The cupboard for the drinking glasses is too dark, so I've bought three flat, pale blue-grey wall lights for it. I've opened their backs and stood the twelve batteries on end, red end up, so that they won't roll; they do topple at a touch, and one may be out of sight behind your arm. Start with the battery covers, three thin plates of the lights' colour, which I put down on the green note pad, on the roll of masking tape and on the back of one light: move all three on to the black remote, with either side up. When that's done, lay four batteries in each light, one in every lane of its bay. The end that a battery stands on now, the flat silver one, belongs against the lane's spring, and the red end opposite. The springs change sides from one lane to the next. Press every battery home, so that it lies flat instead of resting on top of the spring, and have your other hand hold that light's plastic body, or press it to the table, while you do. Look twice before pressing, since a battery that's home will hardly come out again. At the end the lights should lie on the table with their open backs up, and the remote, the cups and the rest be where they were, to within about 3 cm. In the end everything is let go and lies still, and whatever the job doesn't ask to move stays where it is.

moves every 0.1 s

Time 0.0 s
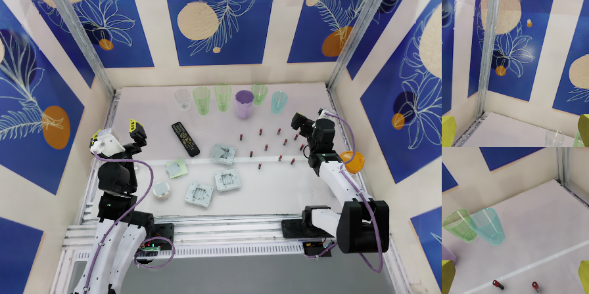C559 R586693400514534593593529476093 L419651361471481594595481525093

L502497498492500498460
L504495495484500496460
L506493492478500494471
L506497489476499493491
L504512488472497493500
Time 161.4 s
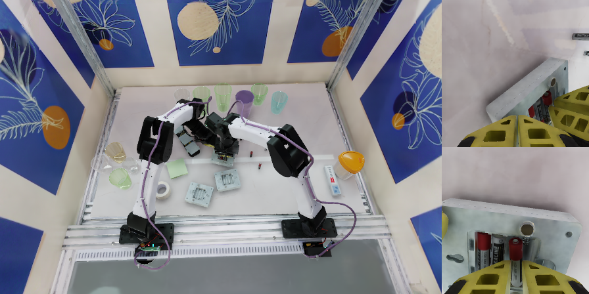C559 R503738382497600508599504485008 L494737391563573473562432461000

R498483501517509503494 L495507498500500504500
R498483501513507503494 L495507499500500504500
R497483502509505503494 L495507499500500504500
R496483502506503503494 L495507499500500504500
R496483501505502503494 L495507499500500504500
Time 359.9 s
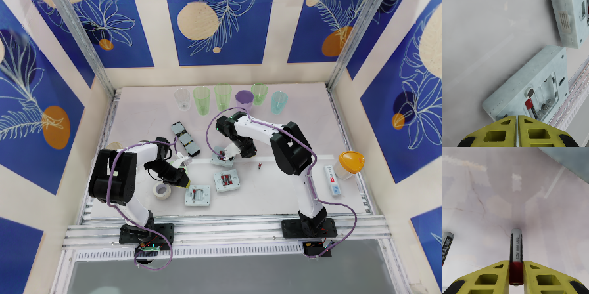C559 R534736384540591514469499595009 L466737343563574476568433470000

R492469492506512509492 L492513497498501505500
R489472486509517513492 L493512497497501505500
R484470482511520518492 L493512496497501505500
R479471480512522520492 L493511497497501505500
R470475481513522523492 L493511497497501505500
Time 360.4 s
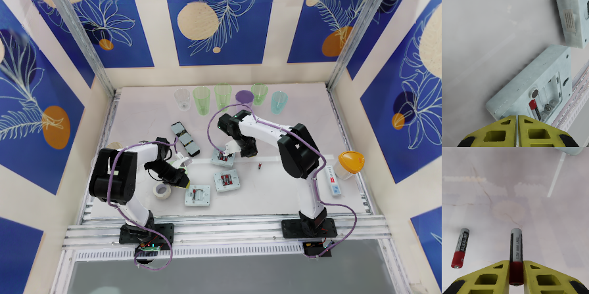C559 R533730381534593515489488599009 L465737343562574476568433470000

R464479480514522524492 L494509497498501504500
R463481479514522524492 L494508498498501504500
R461481480514523525492 L494508498498501504500
R460480481515523526492 L494508498498501504500
R459480480515524526492 L494508498499501504500
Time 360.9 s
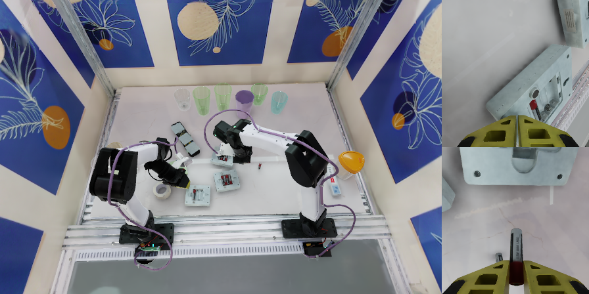C559 R524729372521595522516474595009 L465738342563574475568433471000

R458480480515524526492 L494508498499501504500
R456481480515524527492 L494508498499501504500
R457482480515524527492 L494508498499501504500
R457482480515524527492 L494508498499501504500
R457480481515524527492 L494508498499501504500
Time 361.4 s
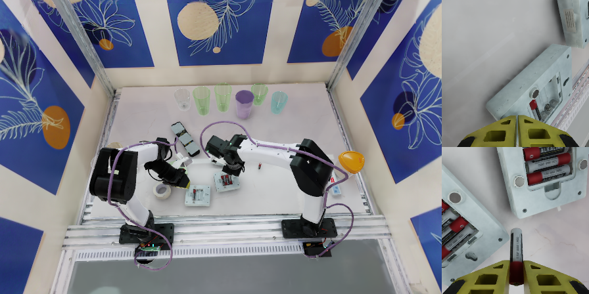C559 R513729362509595531543468584009 L465738342563574475568433471000

R457480483516525527492 L494508498499501504500
R458479483517525527492 L494508498499501504500
R459480483517525527492 L494508498499501504500
R460480483517525528492 L494508498499501504500
R461481484517526528492 L494508498499501504500
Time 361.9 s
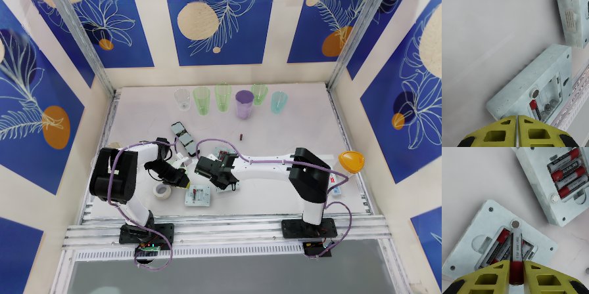C559 R501730353500589545568467565009 L465738342563574475568433471000

R462483485517526528492 L494508498499501504500
R463486485516526527492 L494508498499501504500
R464491485515526526492 L494508498499501504500
R465495485515526525492 L494508498499501504500
R463492486515525526492 L494508498499501504500
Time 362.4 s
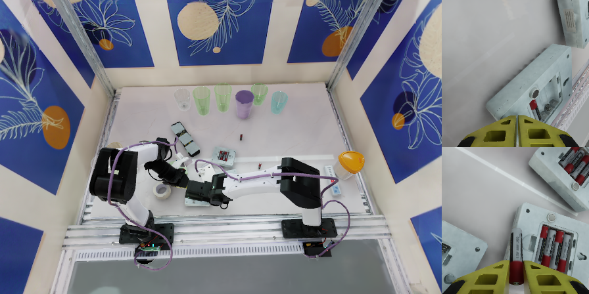C559 R492732345497581559588474540009 L465738342563574475568433471000

R461487487516525528492 L494508498499501504500
R462486488516524529492 L494508498499501504500
R471485492513519524492 L494508498499501504500
R476487493512517521492 L494508498499501504500
R479487494511516519492 L494508498499501504500
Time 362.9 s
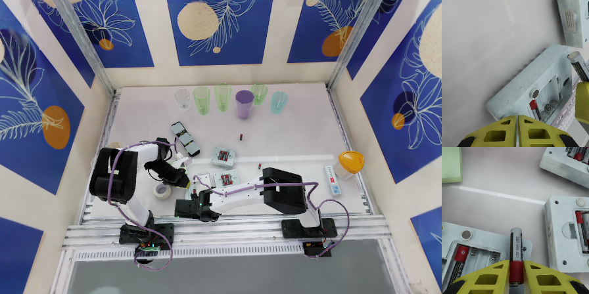C559 R482733341495571571598491516009 L465738342563574475568433471000

R480488493510514517492 L494508498499501504500
R486489492508511513492 L494508498499501504500
R490489493508509511492 L494508498499501504500
R491489494508509510492 L494508498499501504500
R490490493508509510492 L494508498499501504500
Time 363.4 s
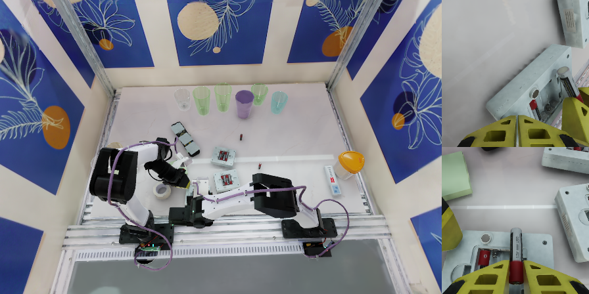C559 R478734340496565576600503503009 L465738342563574475568433471000

R490491491508509509492 L494508498499501504500
R491491491508509509492 L494508498499501504500
R493489493507506507492 L494508498499501504500
R496487495505504505492 L494508498499501504500
R498486497504502503492 L494508498499501504500
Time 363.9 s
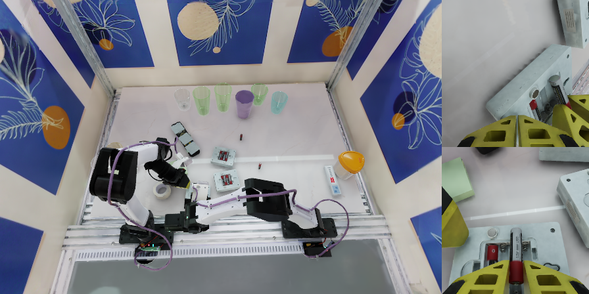C559 R477735338498562579599510494009 L465738342563574475568433471000

R496486497504501502492 L494508498499501504500
R496487496504500502492 L494508498499501504500
R496487496504500502492 L494508498499501504500
R497490496503499501492 L494508498499501504500
R498493497 L494508498499501504500
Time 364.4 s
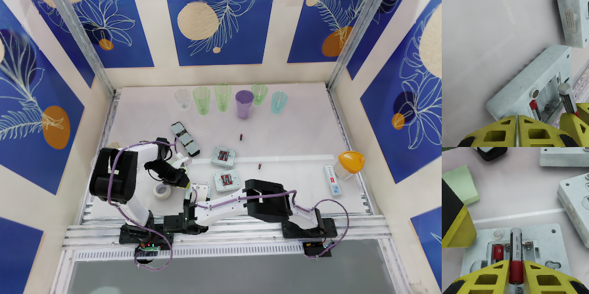C559 R476733337498560580599512494009 L465738342563574475568433471000

R499496499 L494508498499501504500
R500497501 L494508498499501504500
L494508498499501504500
L494508498499501504500
L494508498499501504500
L494508498499501504500
R497501499 L494508498499501504500
R495502498 L494508498499501504500
R493504497 L494508498499501504500
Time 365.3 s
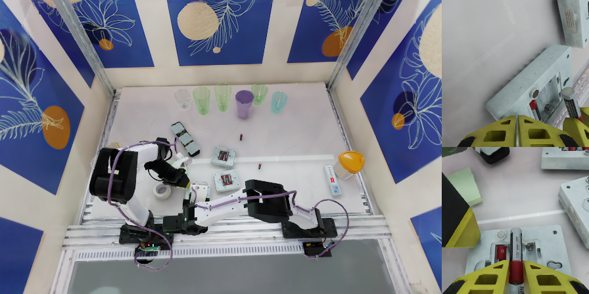C559 R475731337497559581599513494009 L465738342563574475568433471000

R492506496500500501492 L494508498499501504500
R495509496 L494508498499501504500
R498512497 L494508498499501504500
R500512498 L494508498499501504500
R500513498 L494508498499501504500
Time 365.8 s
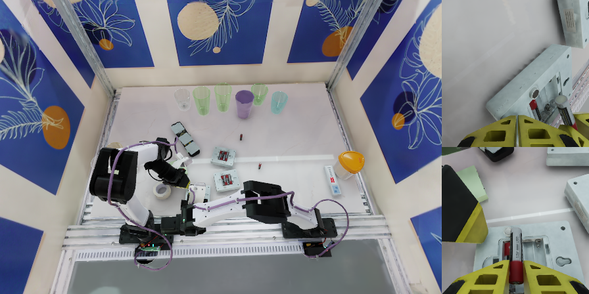C559 R473732336496559581599513495009 L465738342563574475568433471000

R500514498 L494508498499501504500
R499513498 L494508498499501504500
R499512499 L494508498499501504500
R499510499 L494508498499501504500
R499509499 L494508498499501504500
R499509498 L494508498499501504500
R499509499 L494508498499501504500
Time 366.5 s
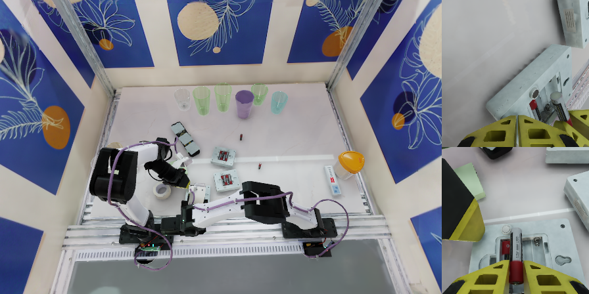C559 R474734336497559581599512494009 L465738342563574475568433471000

R499509499 L494508498499501504500
R498506499 L494508498499501504500
R499504499 L494508498499501504500
R500502499 L494508498499501504500
L494508498499501504500
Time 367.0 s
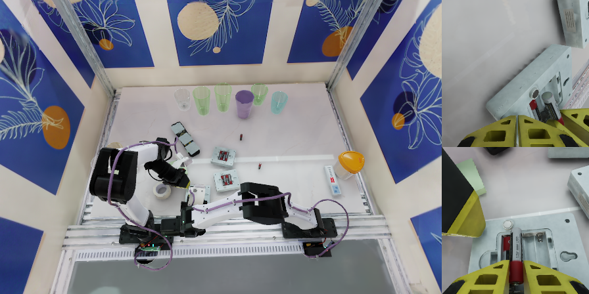C559 R473735336497559581599513495009 L465738342563574475568433471000

R502501500 L494508498499501504500
R502501500 L494508498499501504500
L494508498499501504500
L494508498499501504500
L494508498499501504500
R501500500500500499514 L494508498499501504500
R501500500500500499505 L494508498499501504500
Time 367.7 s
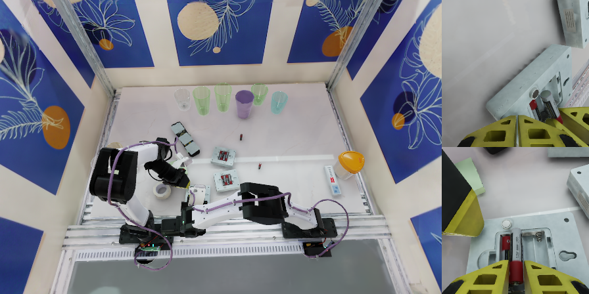C559 R473735336497559581599513494014 L465738342563574475568433471000

L494508498499501504500
L494508498499501504500
L494508498499501504500
L494508498499501504500
L494508498499501504500
R501495500 L494508498499501504500
R501491500 L494508498499501504500
R501487500 L494508498499501504500
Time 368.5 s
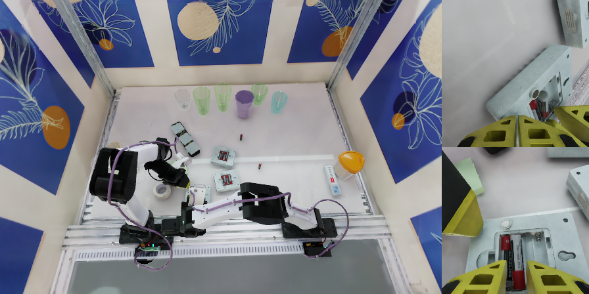C559 R474735336497559581599512494014 L465738342563574475568433471000

R500483500 L494508498499501504500
R499482501499498500500 L494508498499501504500
R497480501498496501500 L494508498499501504500
R496480502494490500500 L494508498499501504500
R496479503491485499500 L494508498499501504500
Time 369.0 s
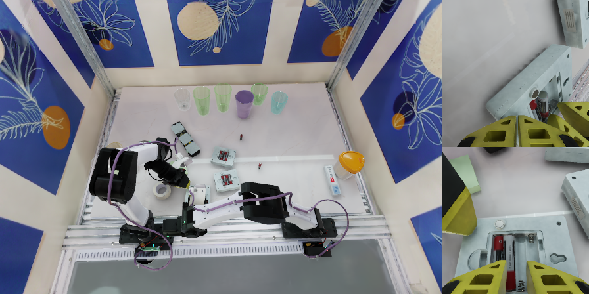C559 R476735336497560580600505499014 L465738342563574475568433471000

R493480504487481500500 L494508498499501504500
R487481505485478501500 L494508498499501504500
R486487507484478501500 L494508498499501504500
R485491506484477501500 L494508498499501504500
R483493502487480503500 L494508498499501504500
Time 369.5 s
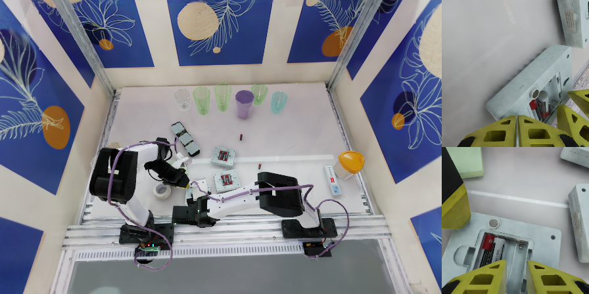C559 R478736338488571569598496521014 L465738342563574475568433471000

R482493500489483505500 L494508498499501504500
R481489499492488507500 L494508498499501504500
R483486499493493508500 L494508498499501504500
R486485500495496509500 L494508498499501504500
R487484500495497509500 L494508498499501504500
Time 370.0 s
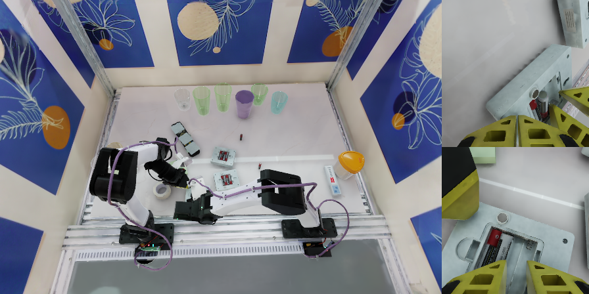C559 R477737337484575564595494530014 L465738342563574475568433471000

R487484500495497509500 L494508498499501504500
R487484500495498509500 L494508498499501504500
R488485501496498509500 L494508498499501504500
R491488501498499507500 L494508498499501504500
R495494501499500504500 L494508498499501504500
